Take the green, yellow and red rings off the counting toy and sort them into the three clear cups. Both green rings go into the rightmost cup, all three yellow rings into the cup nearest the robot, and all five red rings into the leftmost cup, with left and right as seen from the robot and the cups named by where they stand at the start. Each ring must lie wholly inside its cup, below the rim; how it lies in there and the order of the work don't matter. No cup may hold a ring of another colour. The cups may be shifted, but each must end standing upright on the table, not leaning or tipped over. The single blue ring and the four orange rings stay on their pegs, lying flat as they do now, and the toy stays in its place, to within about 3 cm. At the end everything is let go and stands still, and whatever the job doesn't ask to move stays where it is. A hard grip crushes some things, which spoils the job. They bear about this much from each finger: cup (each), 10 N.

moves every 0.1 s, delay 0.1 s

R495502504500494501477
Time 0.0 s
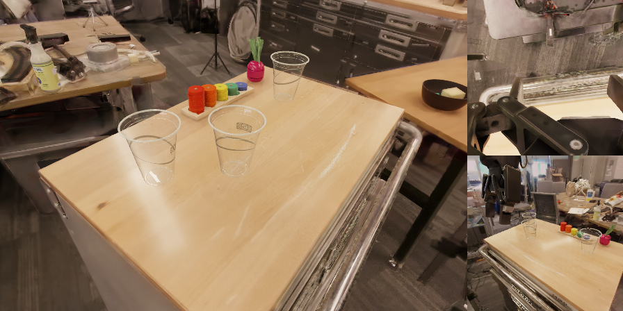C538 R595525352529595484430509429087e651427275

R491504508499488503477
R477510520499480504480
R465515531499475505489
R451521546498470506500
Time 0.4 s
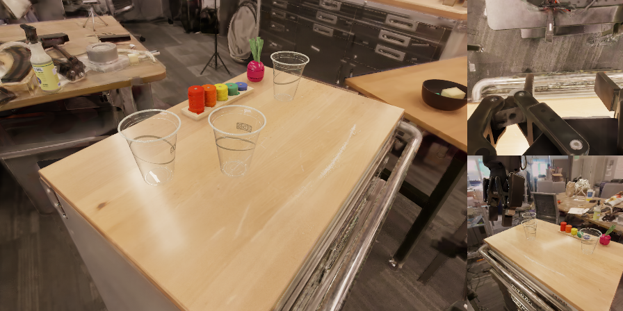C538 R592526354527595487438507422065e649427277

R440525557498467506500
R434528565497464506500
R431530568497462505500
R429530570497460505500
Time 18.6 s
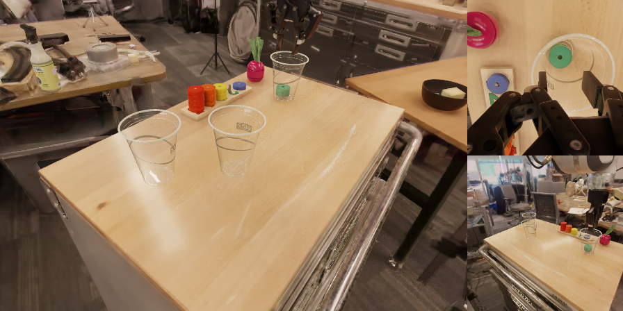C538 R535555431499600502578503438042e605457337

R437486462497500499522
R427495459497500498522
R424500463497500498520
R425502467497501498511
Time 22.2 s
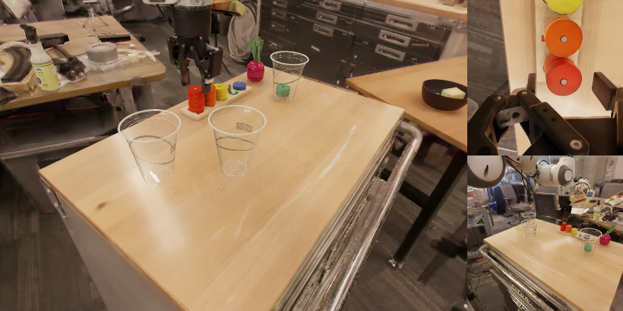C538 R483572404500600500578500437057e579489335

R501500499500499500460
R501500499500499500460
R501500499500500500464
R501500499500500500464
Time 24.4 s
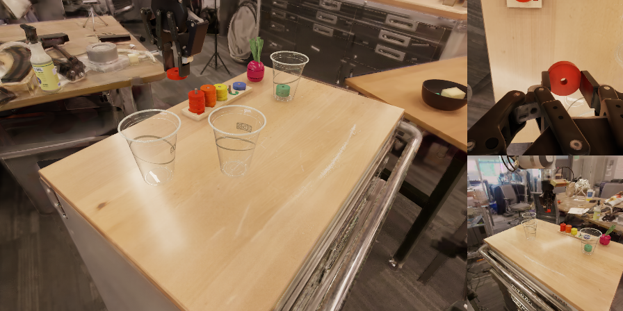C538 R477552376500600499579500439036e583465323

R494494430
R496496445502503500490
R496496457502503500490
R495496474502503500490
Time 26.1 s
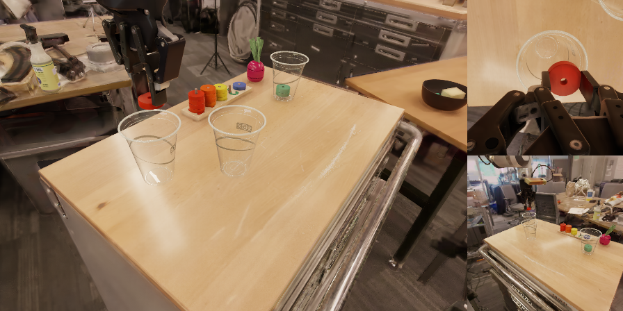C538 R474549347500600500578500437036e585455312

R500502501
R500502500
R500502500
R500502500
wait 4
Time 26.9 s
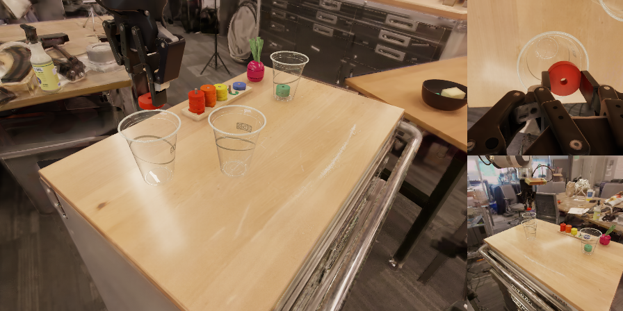C538 R474550348500600500578500437036e585455312

hold
hold
hold
hold
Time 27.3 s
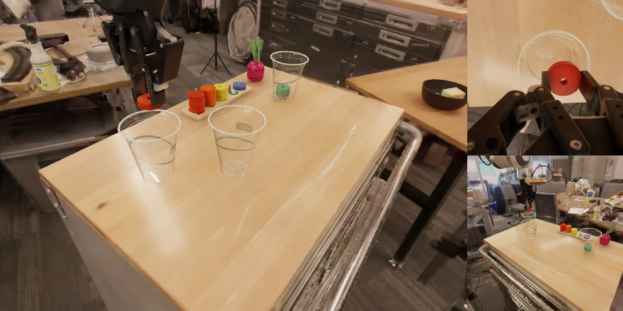C538 R473550348500600500578500437036e584455312

hold
hold
R499505500
R497511501
R495524501
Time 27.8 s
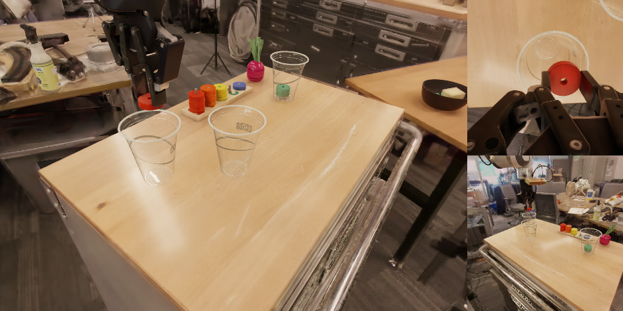C538 R474550348500600500578500437036e584456312

R493536502
R492541503
R491543503
R492537503501500503490
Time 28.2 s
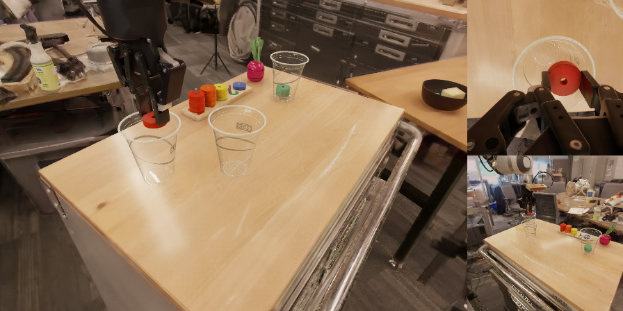C538 R474559347503600499578497438036e582459313

R492529502501500503490
R493519502501501503490
R494512502501501503490
R494506502502501503490
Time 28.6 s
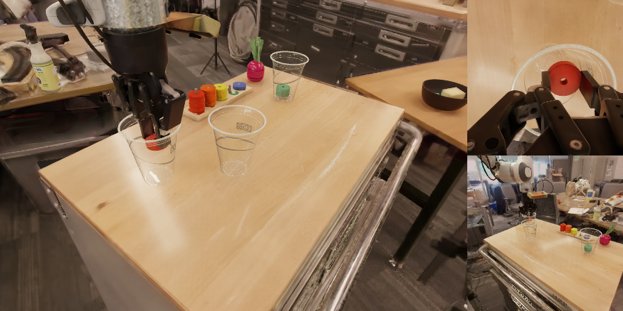C538 R473568348503600499578497438036e579463315

R494502502502501503490
R494501501501501503490
R495501501501501503490
R495501501501501503514
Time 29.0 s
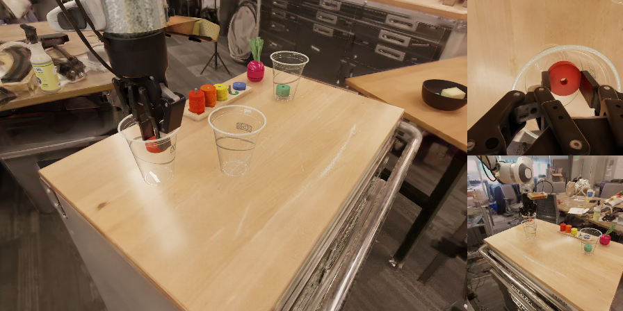C538 R473569348503600499579497438036e579463315

R495501502501501503506
R497501501501501503506
hold
R501502499
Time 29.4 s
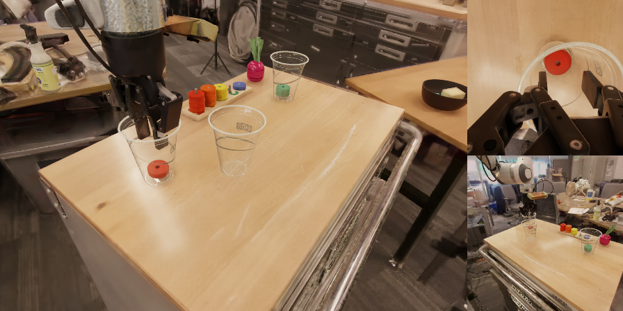C538 R471569348500600500578500438041e579463315

R503501499
R503499499
R503498500
R502497500
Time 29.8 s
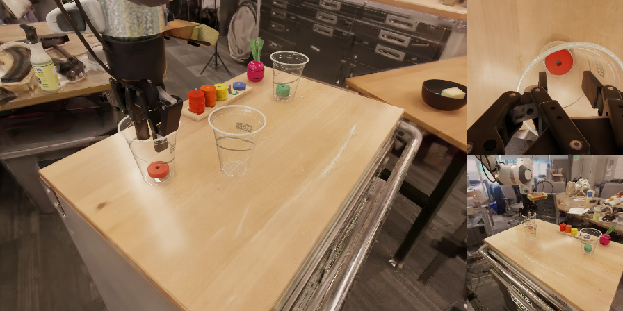C538 R471570348500600500578500438041e579463315

R502497500
R502497500
R502497500
R502498500
hold
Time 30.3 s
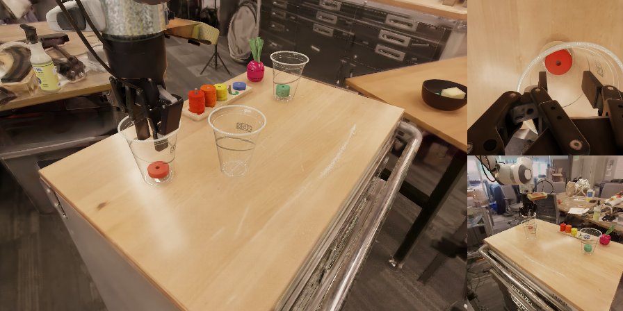C538 R472569348500600500578500438041e579463314

hold
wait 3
R499494500
R499487500
R499470500
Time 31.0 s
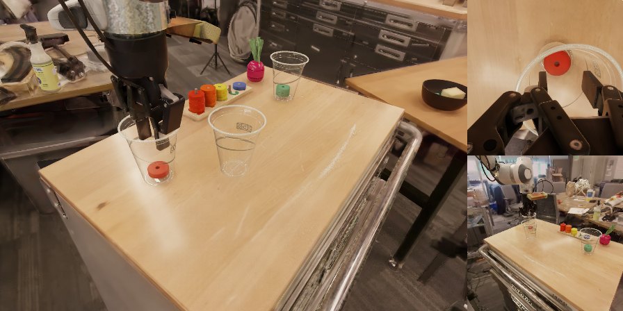C538 R472569348500600500578500438041e580462314

R500454499
R504447506
R506446512
R511462533498499498500
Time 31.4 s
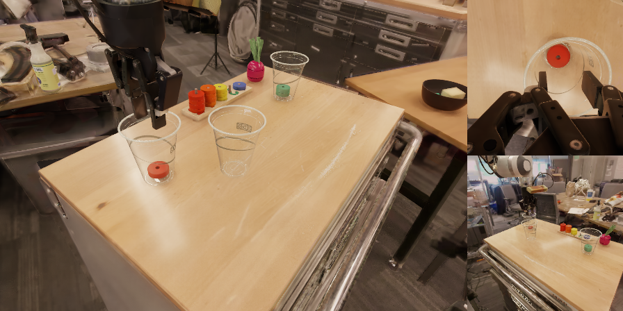C538 R472558350498600502578503437041e582459314

R515479552497499498500
R518494570496498498523
R518502581496497498523
R514506581496497499520
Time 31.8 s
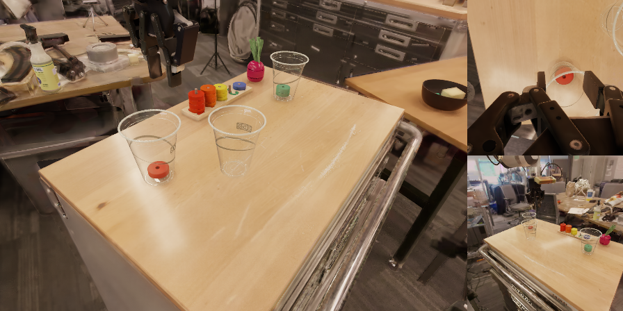C538 R477549366499600503577503436049e585458317

R510507577496496499511
R505507566496496500500
R502506559497496500500
R499517548497496500500
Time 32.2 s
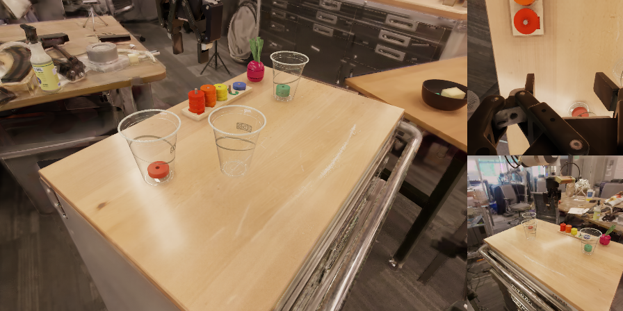C538 R484549390500600503577501436064e585465326

R498528540497496500500
R495545527497496500500
R494558518497496500500
R493560510497497500500
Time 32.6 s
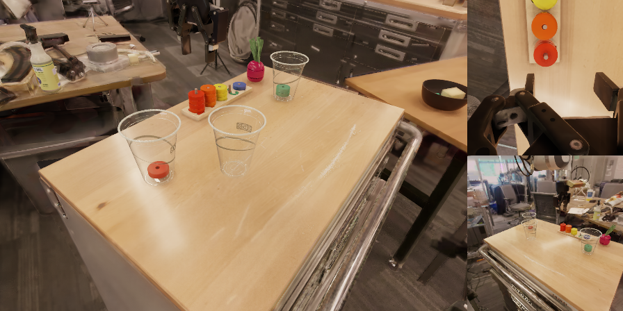C538 R486556401501600502577500437064e583475332

R491557507498497501500
R491546506499497502500
R491537506500497502500
R492526506500497502500
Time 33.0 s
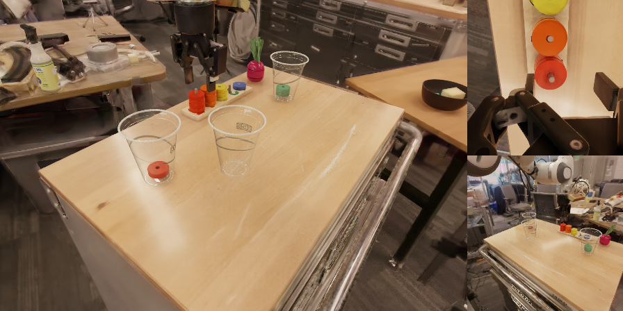C538 R486571402502600500577498437064e581484334

R493518505500497502500
R493511505500497502500
R493507505500497502500
R494505504500497502500
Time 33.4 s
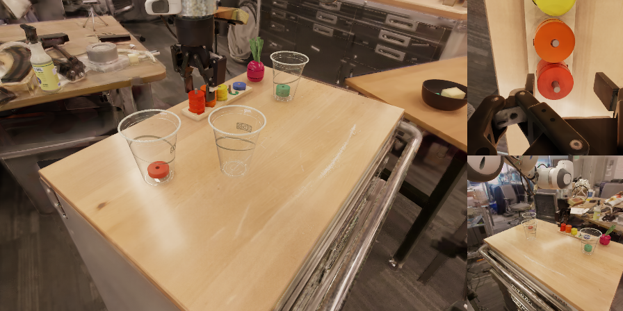C538 R485576402502600500577499437064e580486335

R494505504500497502500
R494506504500497501500
R495506503500497501500
R495506503
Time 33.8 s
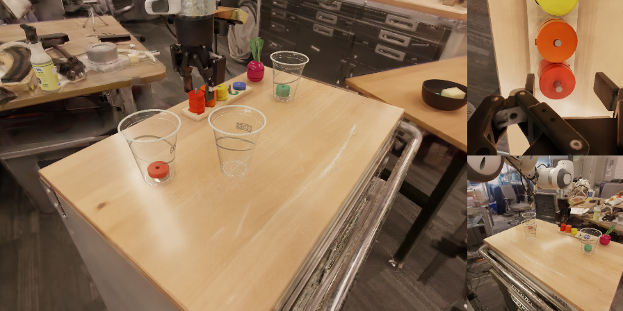C538 R485576403501600500578499437064e580486335

R496505502
R497503501
R497500499
R498499498
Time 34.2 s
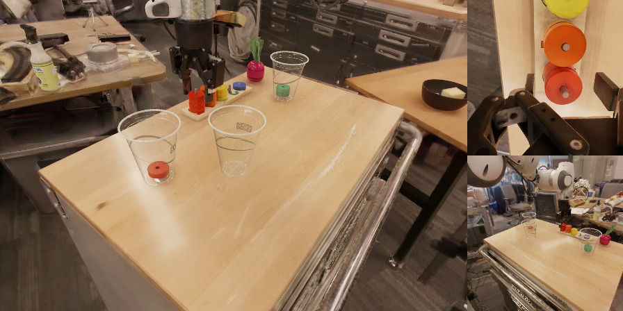C538 R484578404500600500579500439064e579489335

R499498497
R500498497
R502499498
R503499498
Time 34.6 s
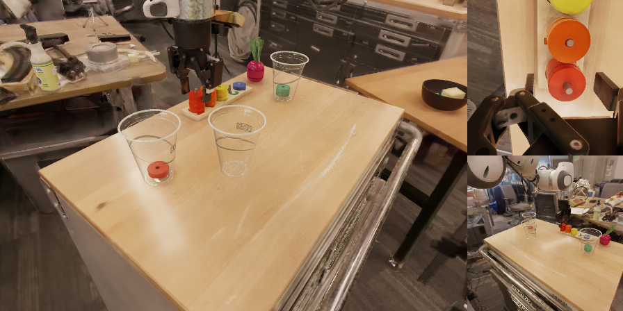C538 R483577404500600501579501439064e579489335

R503499499
R503499498
R503499498
R503499498
R502499498
R502499499
R502499499
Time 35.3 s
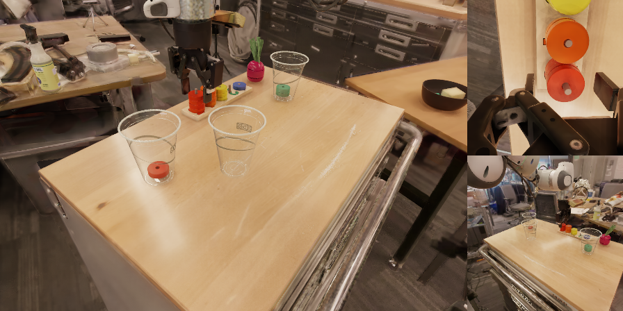C538 R483578404500600500579500439064e579489335

hold
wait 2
R501499499500500500460
R501499499500500500460
R501499499500500500460
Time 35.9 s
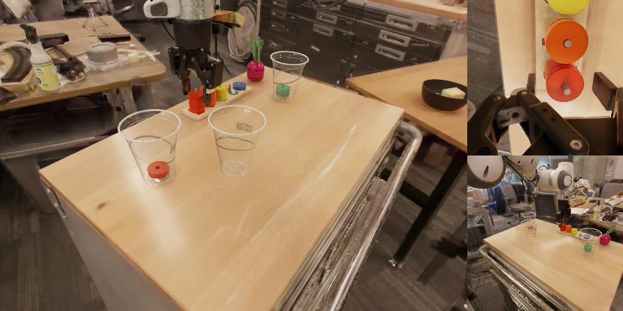C538 R483577404500600500579500439057e579489335

R501499500500500500460
R501500500500500500460
R500500500500500500463
R500501500500500500463
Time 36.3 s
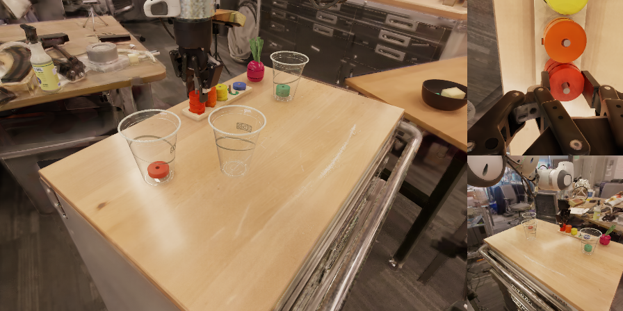C538 R484577403500600500579500439037e579489335

R500501500500500500463
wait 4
R500496500
R501491500
R502483500
R503476499
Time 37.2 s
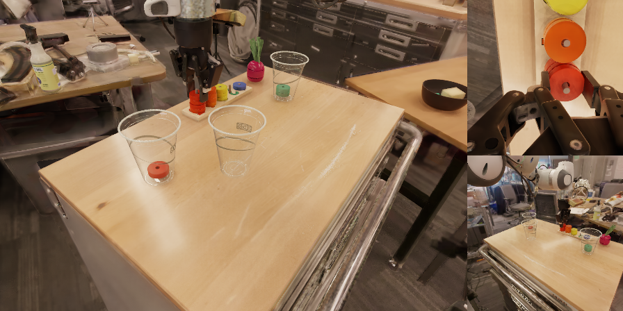C538 R484576404500600500579500439037e579488335

R503471498
R503469497
R501465492
R499462488
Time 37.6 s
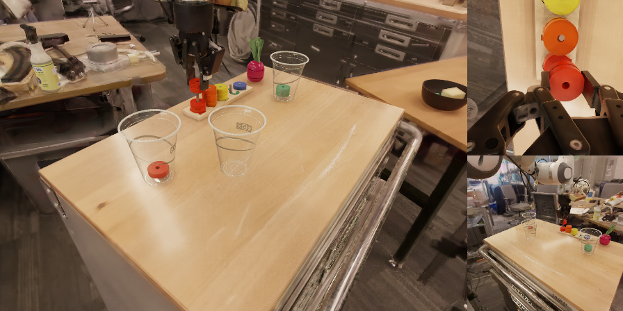C538 R484569404500600501579501439037e580484334

R494460470
R490458454
R485463433
R484469418
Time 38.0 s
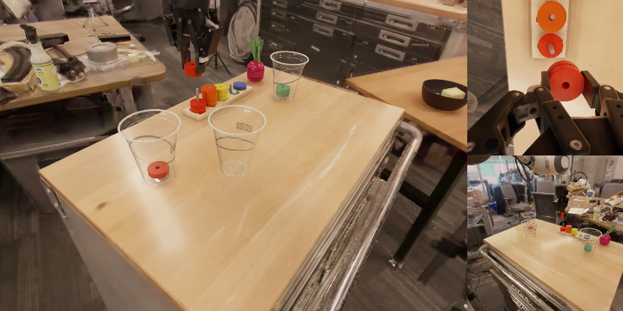C538 R482557397499600500580501440037e582476331

R484478410
R484486409
R485493418
R486497426
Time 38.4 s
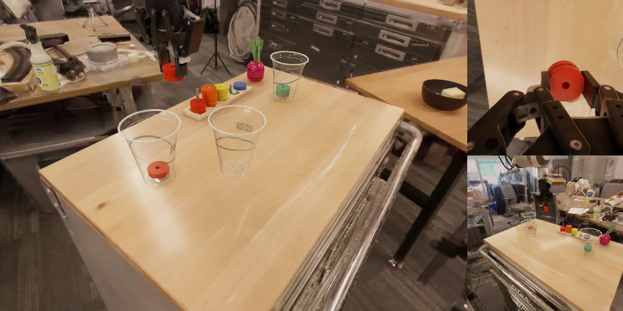C538 R477550371502600499580498441037e583464322

R488499441502502502490
R489500452502502502490
R489499469502502502490
R488499481502502502490
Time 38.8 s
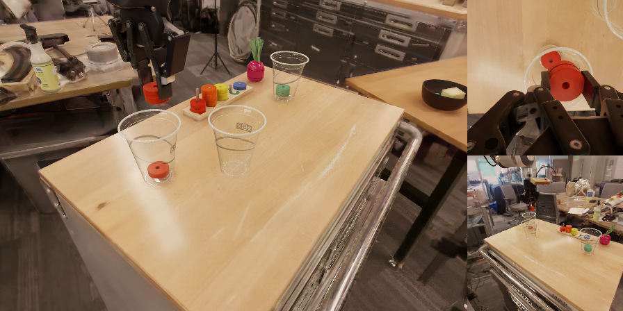C538 R475550352502600498580497441037e584458315

R489499492502502503490
R490499498502502503490
R492499501502502503490
R492498501502502502490
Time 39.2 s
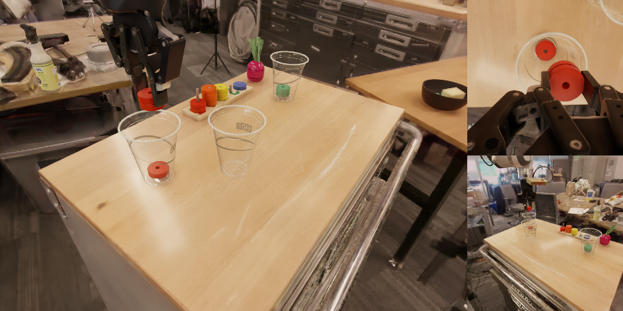C538 R474550348502600499580497441037e584457313

R492498501502502502490
R492498501502502502490
R493498501502502502490
R494499501
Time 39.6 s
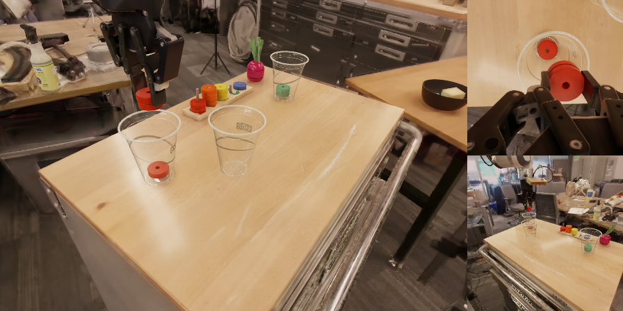C538 R473550348501600499580498439037e584457313

R497499501
hold
hold
hold
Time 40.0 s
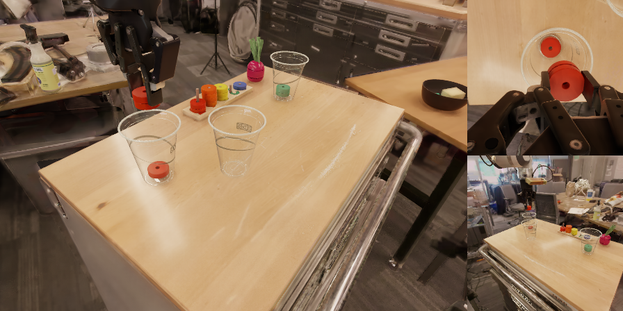C538 R472550348500600500579500439037e583457313

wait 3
R499506500
R499511500
R499525500
R499538500
R499546500
